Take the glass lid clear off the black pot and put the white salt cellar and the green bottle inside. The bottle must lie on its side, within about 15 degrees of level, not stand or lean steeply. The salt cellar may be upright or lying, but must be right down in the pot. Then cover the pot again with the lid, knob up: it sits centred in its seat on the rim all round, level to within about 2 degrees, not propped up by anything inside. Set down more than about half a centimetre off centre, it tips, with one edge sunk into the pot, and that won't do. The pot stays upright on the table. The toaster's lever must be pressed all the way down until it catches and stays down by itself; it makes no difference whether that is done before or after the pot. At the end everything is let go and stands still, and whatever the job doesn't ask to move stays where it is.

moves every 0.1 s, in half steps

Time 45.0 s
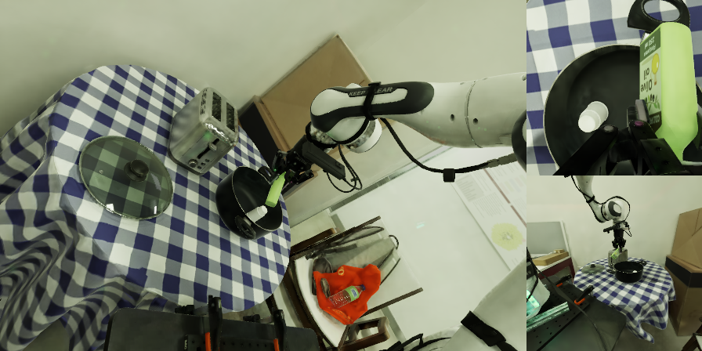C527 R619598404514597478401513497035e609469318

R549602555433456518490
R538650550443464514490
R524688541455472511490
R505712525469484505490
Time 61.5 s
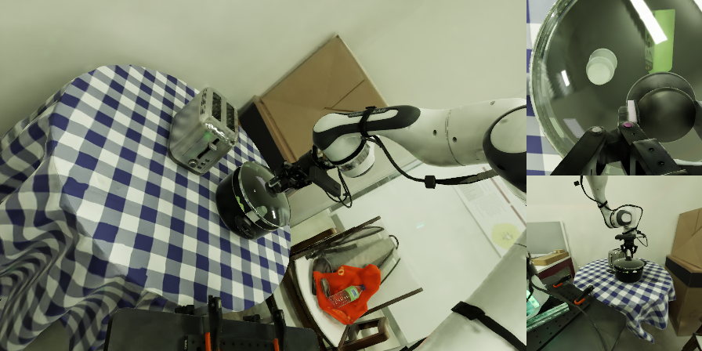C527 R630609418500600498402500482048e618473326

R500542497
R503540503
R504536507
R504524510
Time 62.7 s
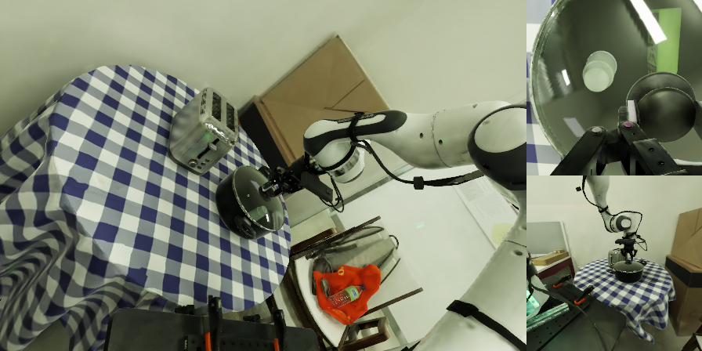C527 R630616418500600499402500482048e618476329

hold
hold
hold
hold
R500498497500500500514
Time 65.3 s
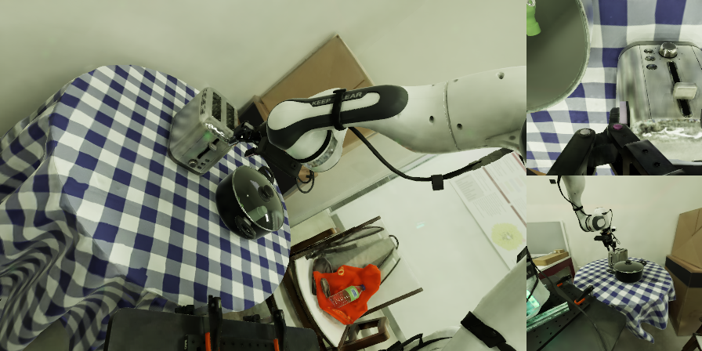C527 R579602418494594533401498487061e602468315

R415532508521508499500
R460532514513506496500
R490528518507506496500
R506516520504504496500
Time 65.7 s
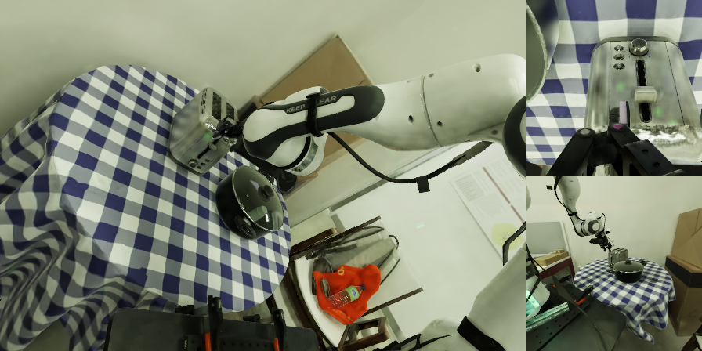C527 R571605417495592539401499489061e595471314

R507508521
R503504520
R500506517
R497506514
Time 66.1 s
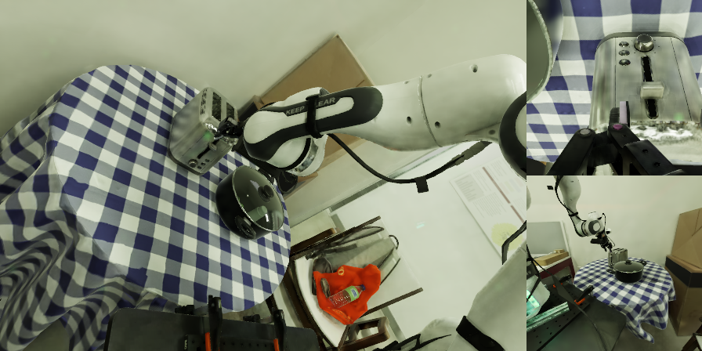C527 R572605418495591540401499490061e594471314

R496508510
R496508507
R497504503
hold
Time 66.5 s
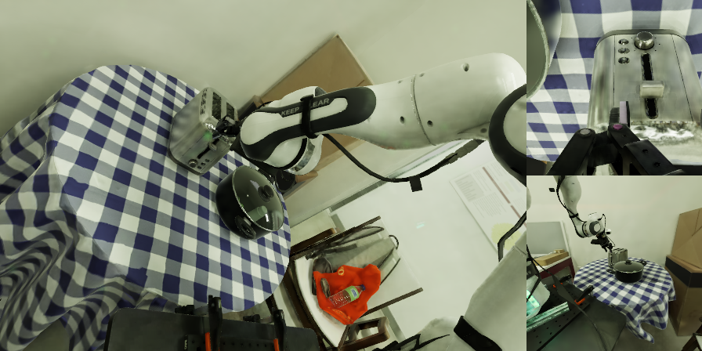C527 R571606419496591541401500490061e593473315

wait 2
R501498496
R501498496
R501498496
R501498496
R501498496
R501498496
R501498496
R500498497
R500498497
R500498497
R500496497
R500496497
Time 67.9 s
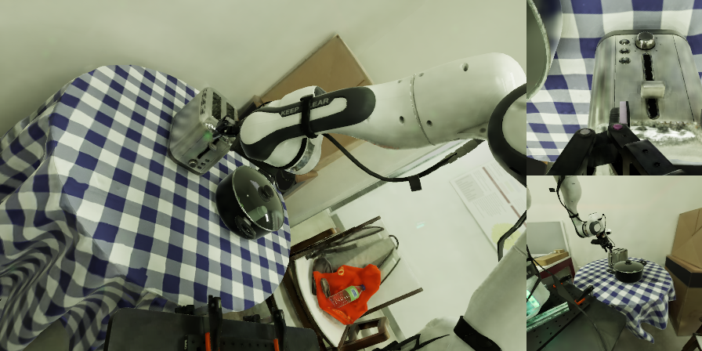C527 R571606419496591541400500490061e593473315

R500502500499500501460
R503510503500500500460
R503514506500500500460
R503518509500500500460
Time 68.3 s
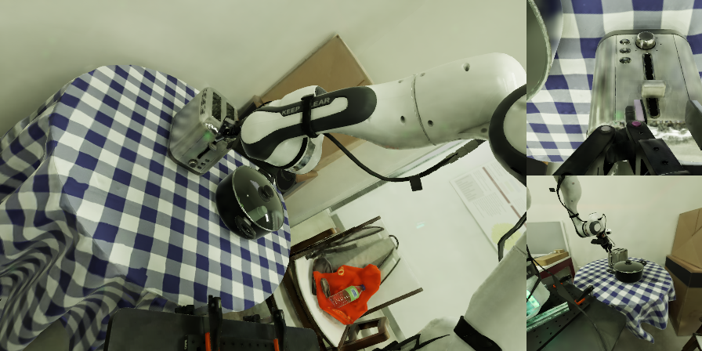C527 R572606419496591540400500490034e593473315

R501524510500500500462
R500526511500500500472
R500530514500500500481
R500532517500500500490
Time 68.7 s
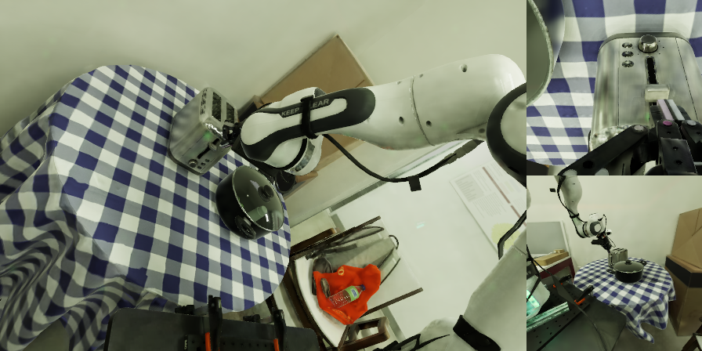C527 R572608419497592540400500491001e593473316

R497532520
R497534520
R496536521
R496534521
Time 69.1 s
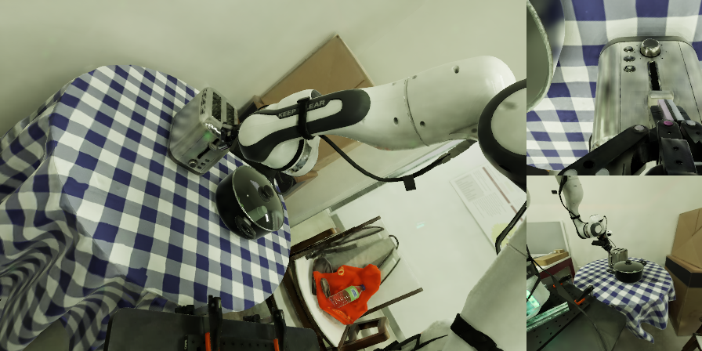C527 R573610420497592539400500491000e593475318

R496534521
R494534520
R494532520
R494534520506498500500
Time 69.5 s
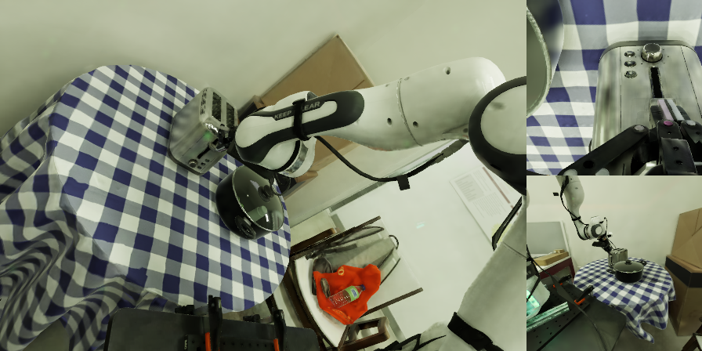C527 R573613420497593538400501491000e593476319

R494534520507498501500
R496534518507498501500
R496534518504498501500
R496534518
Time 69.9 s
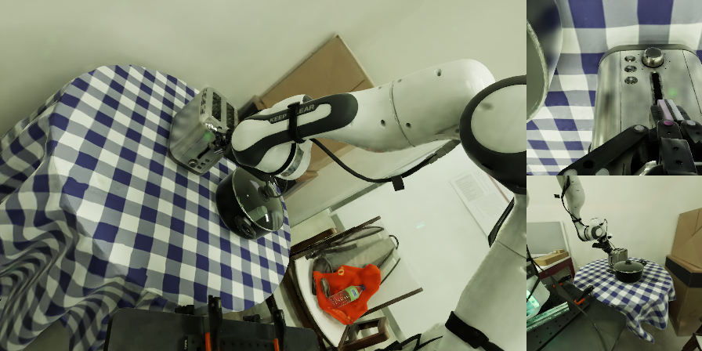C527 R573615420497592538400500491000e592478321

R494532520506498500500
R494534520507498501500
R493536518507498501500
R494534517507498501500
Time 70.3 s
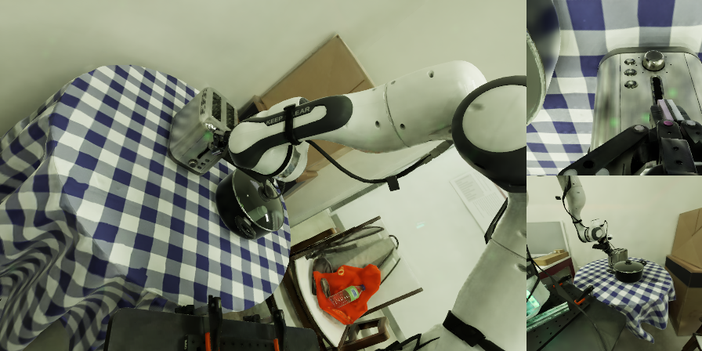C527 R573617420497592538400501491000e592479322

R494536517
R494540517
R494540517
R496542518
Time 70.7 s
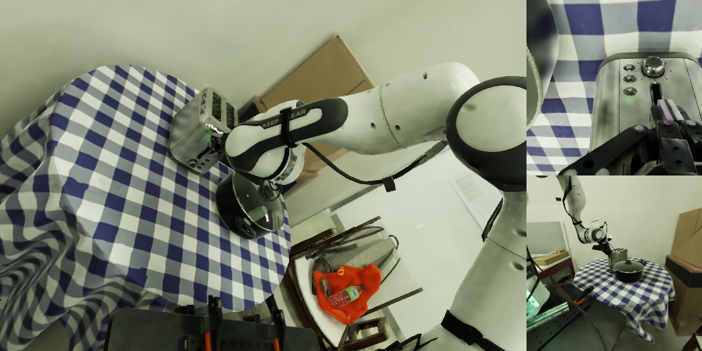C527 R573620419497592538400501491000e592481323

R497540523
R496538521
R494536520
R494536517
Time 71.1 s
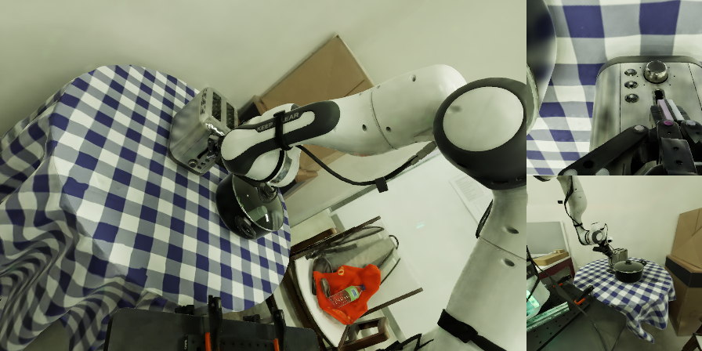C527 R573623420497592538400501491000e591483325

R494534517
R494536517
R496536516
R496534516
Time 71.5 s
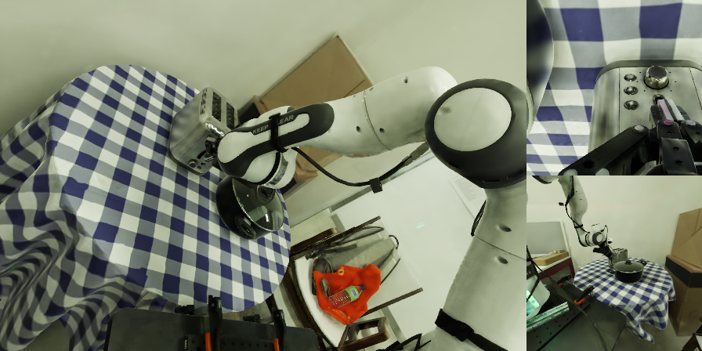C527 R573626420497592538400501490000e590485326

R496536516
R496536516
R496536516
R496536516
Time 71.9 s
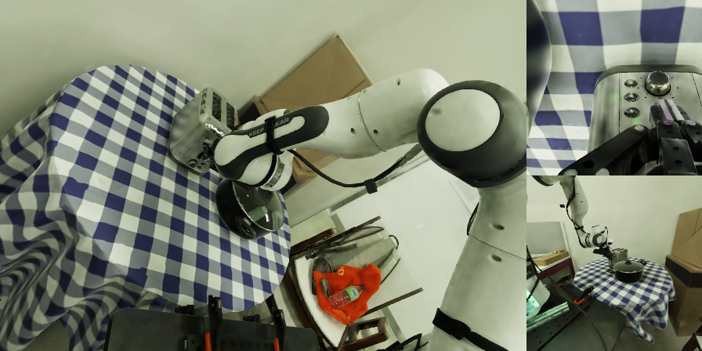C527 R573628420497592539400501490000e590487327

R496538516
R496536516
R494536514
R494536514
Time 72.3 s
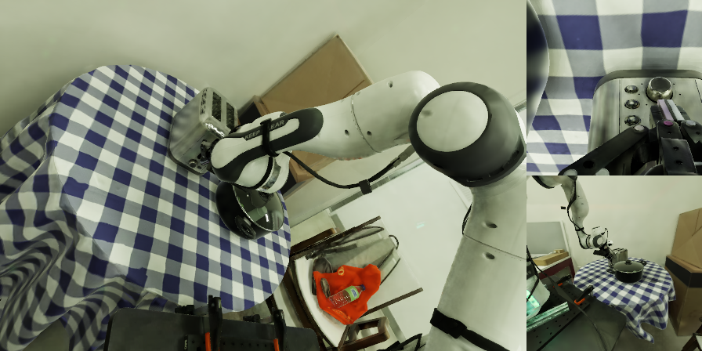C527 R573631420497592539400501490000e590489329

R494536514
R496536513
R496538513
R496536513
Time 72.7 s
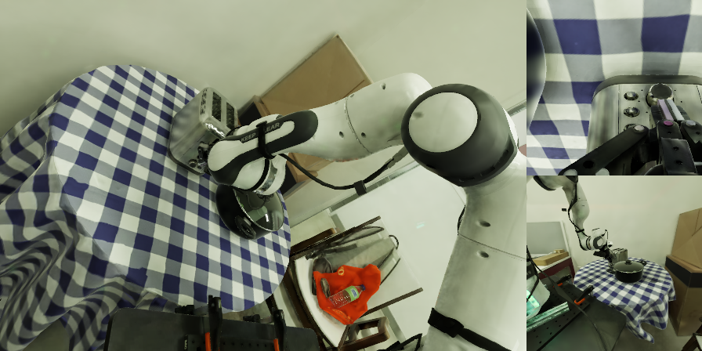C527 R573633420497592539401501490000e589491330

R496538513
R496538513
R496536513
R496530513
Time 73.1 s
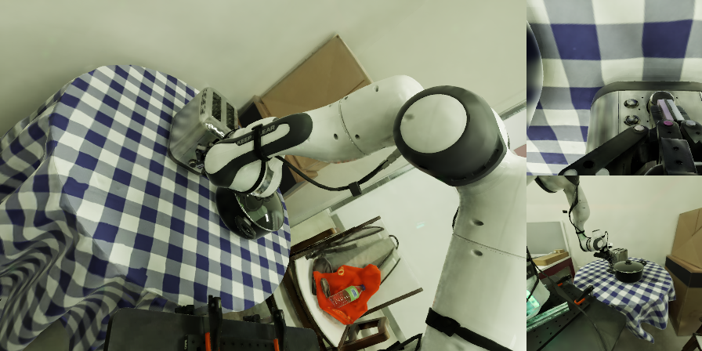C527 R573636420497592539401502490000e589493331

R496526513
R496522513
R496520513
R496518513
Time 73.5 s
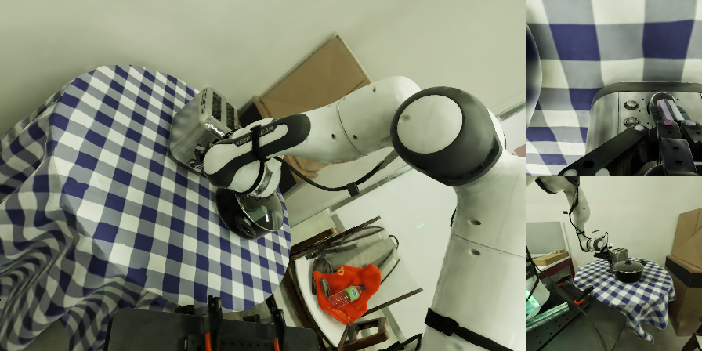C527 R573636421497592539401501490000e589494331

R496518510
R497518508
R500514506
R499508504
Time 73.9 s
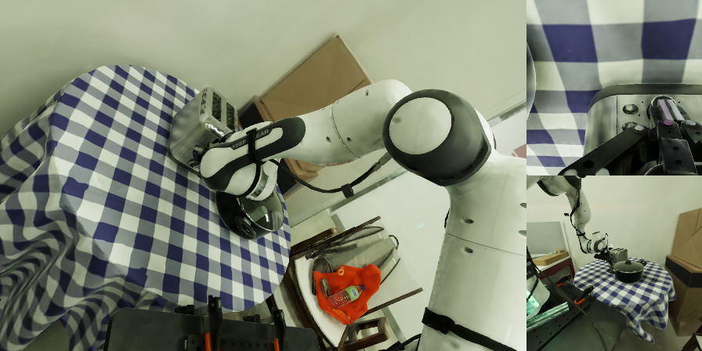C527 R572639422496591541400500490000e589496333

hold
hold
hold
R503482492499500499540
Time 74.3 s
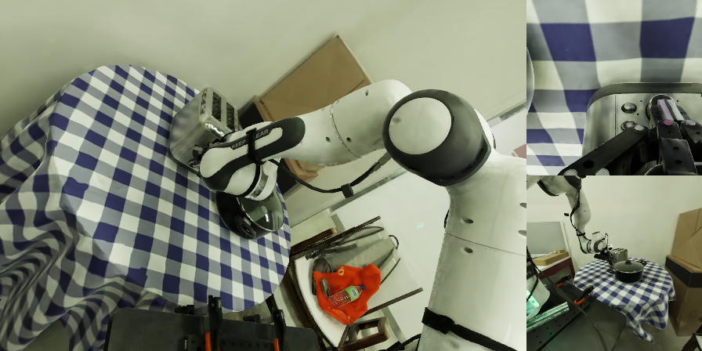C527 R572638422496591541400500490002e589495333

R504462484499500499540
R507426459499500499540
R510392436499500499540
R516368411499500499540
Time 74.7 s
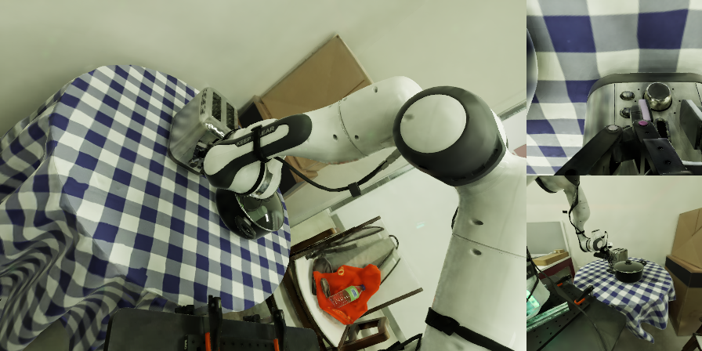C527 R572632421496591542400500490035e589491330

R521358390496500499540
R522374388496500499540
R522394394493500499540
R520430415492500497532
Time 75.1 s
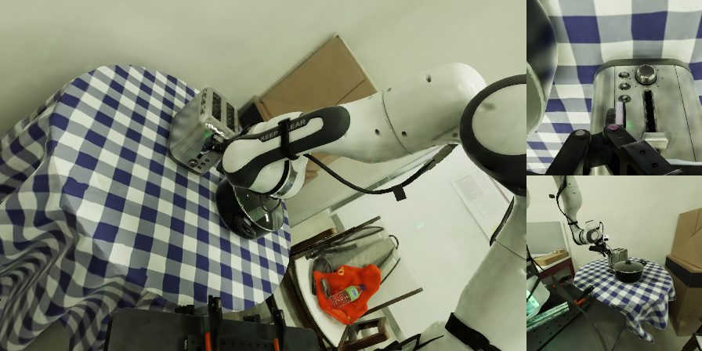C527 R572617412495590544400499490070e591477319

R519458436492500497523
R517476452492500497514
R517486463492500497505
R514488469494500497500
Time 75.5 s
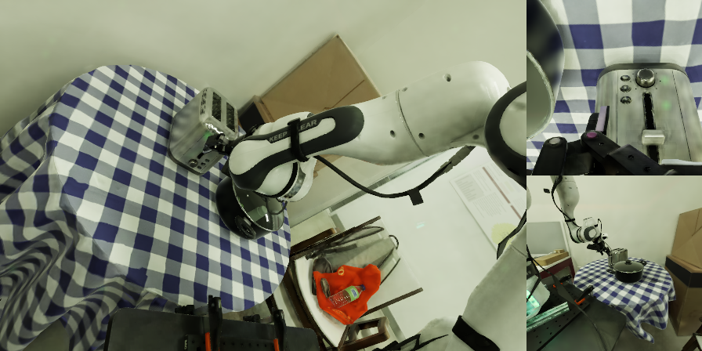C527 R573614408496590543400500491088e592474315

R511486472494500497500
R509486475
R503486480
R501490490
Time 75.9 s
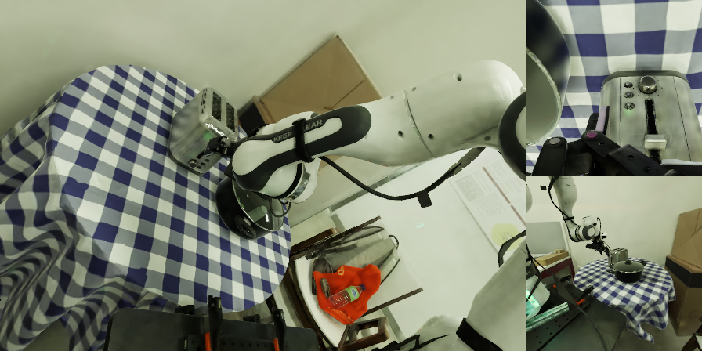C527 R574613405497591541400500491088e592472313

R503496497
hold
R501504504
R500504506
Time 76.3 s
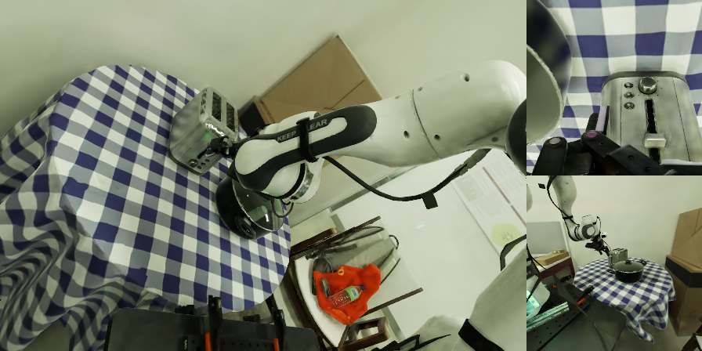C527 R575612404497591540400500491088e593471312

R500504506
R500504506
R500504506
R500504506
R500504506
R500504506
R500504506
R500504506
R500502506
R499502504
R499500504
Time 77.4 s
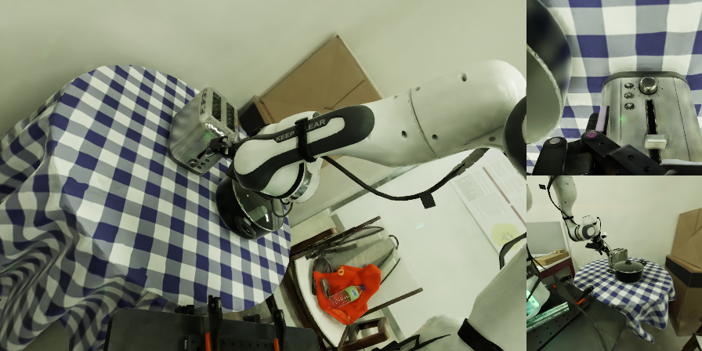C527 R575612405497591540400501491088e592471312

hold
hold
hold
hold
hold
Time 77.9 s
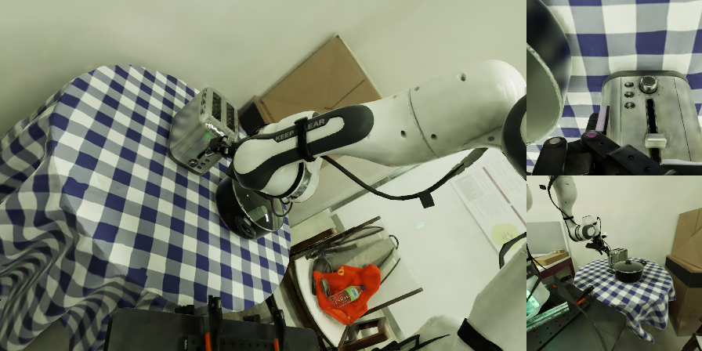C527 R575612405497591540400501491088e592471313

R497494517496498501460
R494488534492498500460
R491488554486496500460
R487488564484494498460
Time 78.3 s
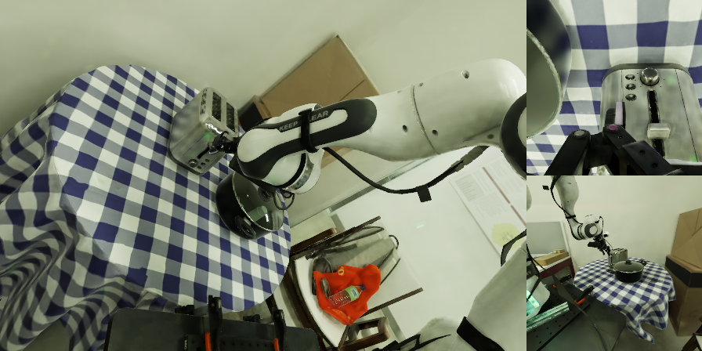C527 R575611410497593538400500491061e594472314

R485494565484494498460
R487502564484492498460
R485514556486494497460
R487520552487494496462
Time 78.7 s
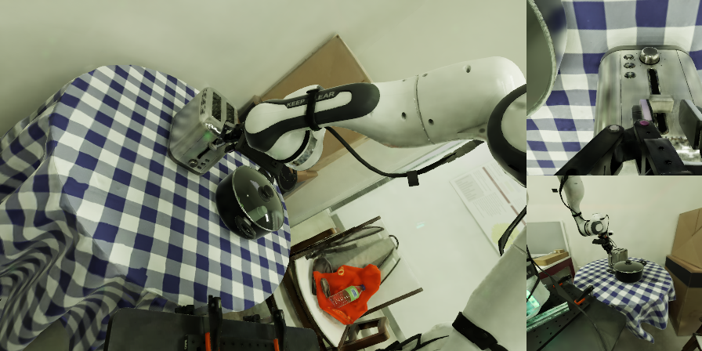C527 R574609420496595532401499489024e596473318

R487520535492494497472
R489518520494496497481
R491514506494496497491
R494508497494496497500
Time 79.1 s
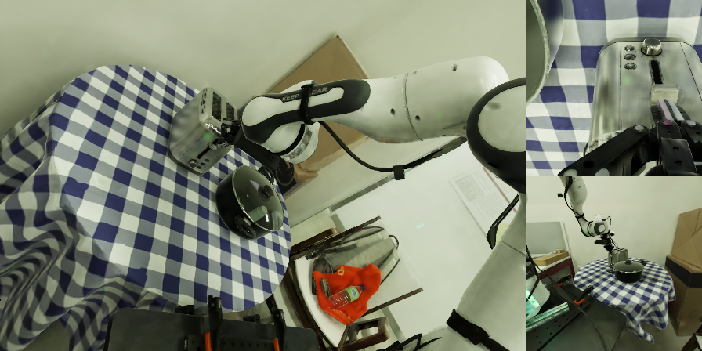C527 R573611424496595531401500488000e595476321

R494504494496496499500
R496502493
R497500494
R499500496
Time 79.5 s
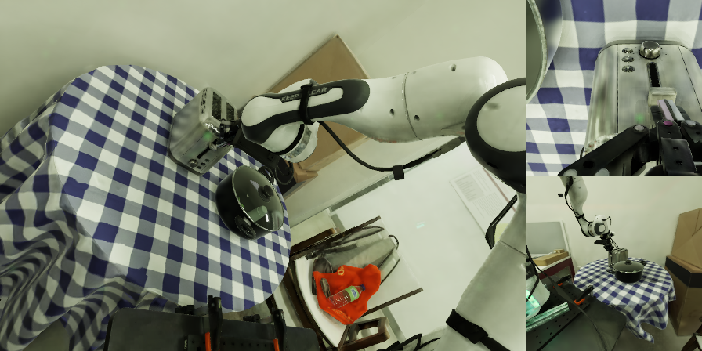C527 R572612423496596529401500487000e596477322

hold
hold
hold
hold
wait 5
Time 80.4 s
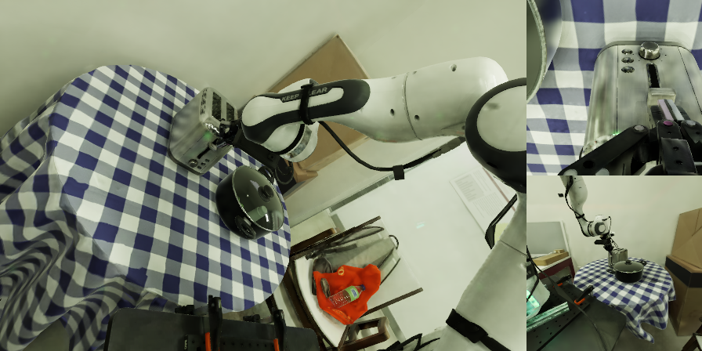C527 R572612423496596529401500487000e596477322

hold
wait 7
R501506496
R500512497
R501514499
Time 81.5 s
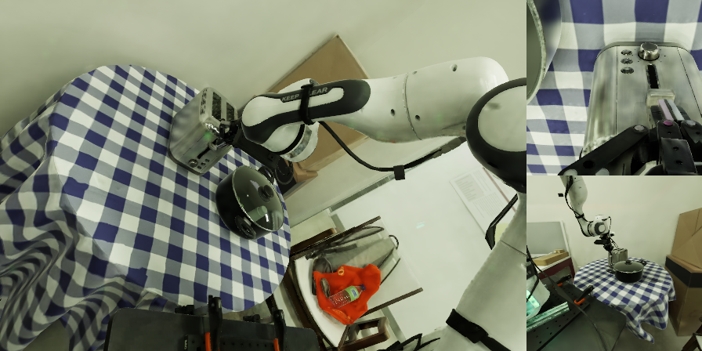C527 R572612423496596529401500487000e596477322

R500518500
R503524503
R501524504
R501528507
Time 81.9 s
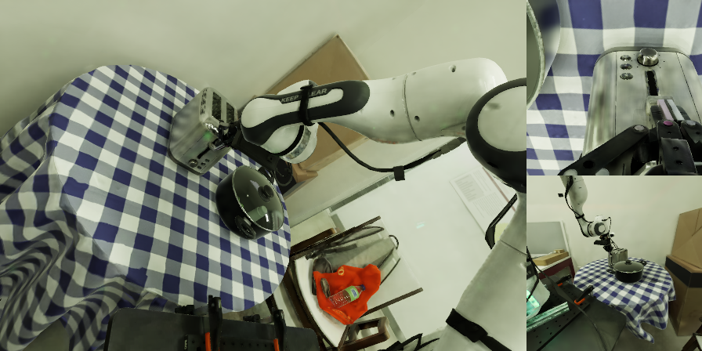C527 R572613422496596528401500487000e596477322

R501532510
R500532511
R500532514
R500532517
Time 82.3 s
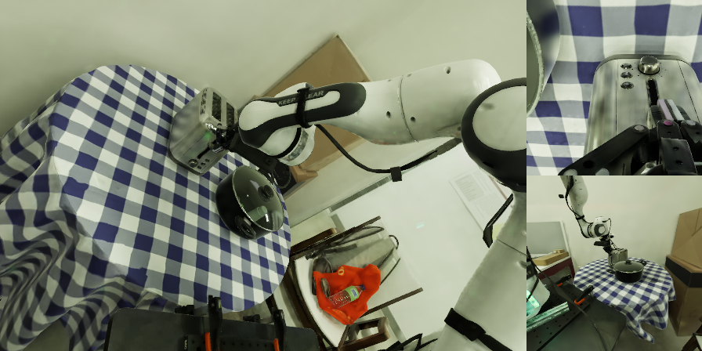C527 R572616421496596526401500487000e596478323

R498530518
R497532520
R497536520
R497538520
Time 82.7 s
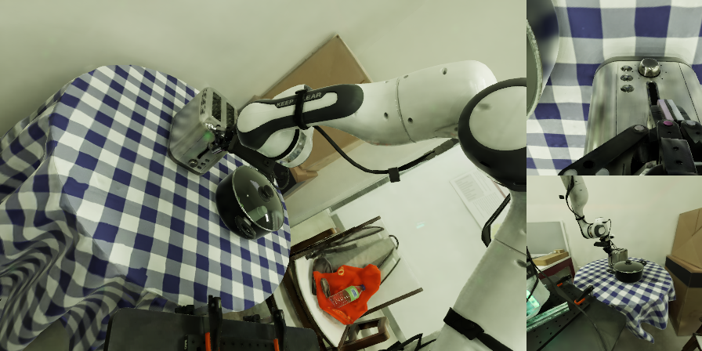C527 R572617420496596527401500487000e596478324

R497542520
R497544520
R497544520
R497544520
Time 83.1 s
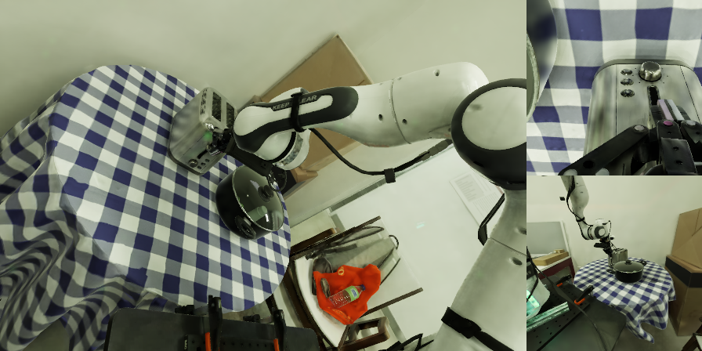C527 R572619420496596527401500487000e595480325

R497544520
R497542520
R497544520
R497546520
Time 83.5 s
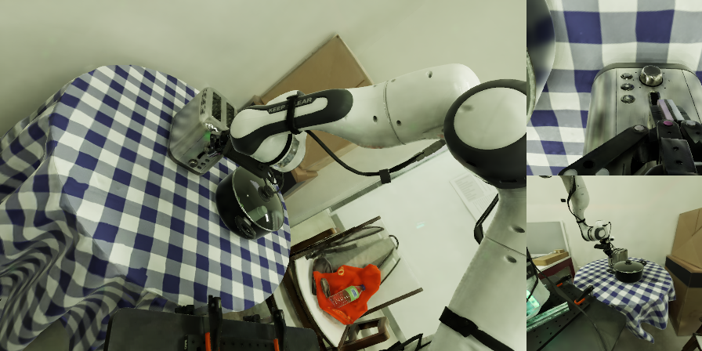C527 R572622420496596527401500487000e595481326

R497544520
R497544520
R497546520
R497546520
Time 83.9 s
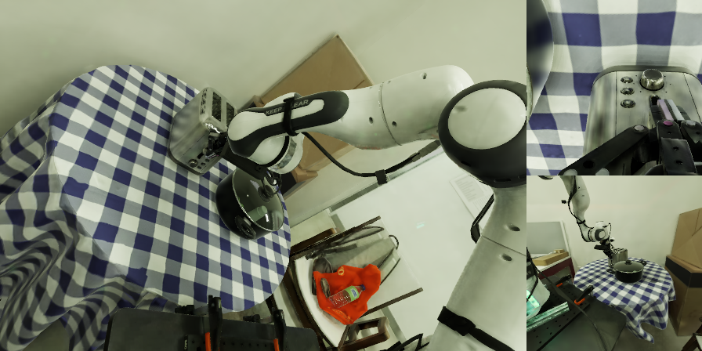C527 R572624420496596527401500487000e595483327

R497550520
R498552521
R498554521
R497556520
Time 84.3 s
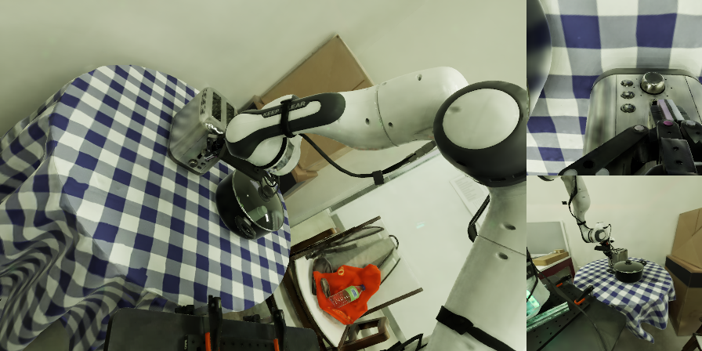C527 R572626420496596527401500487000e595484328

R497558520
R497556520
R497550520
R497544520
